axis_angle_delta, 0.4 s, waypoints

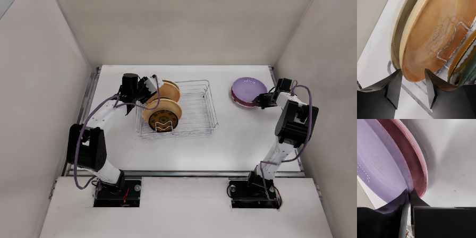R 449 -390 54, 51 7 -86, -85 -13 -51, 5. L 435 191 166, 74 -39 -55, -66 -59 -46, 36. Camera -170 26 940, 50 1 -87, 1 -100 0

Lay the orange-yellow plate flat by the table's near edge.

right position: -0.6 0.2 -0.6; rotation: -0.70 0.71 -0.10 0.4; gripper: 3.2
left position: 1.6 -0.1 1.2; rotation: 0.03 -0.78 0.62 7.0; gripper: 1.3
